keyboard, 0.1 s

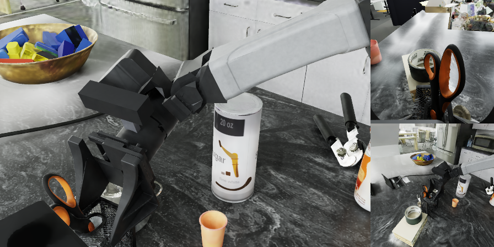R -112 389 399, -49 35 -80, -85 1 52, 56. Camera 488, 0 50 86, 100 0 0

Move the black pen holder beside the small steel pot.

> a1 r1 w1 z18
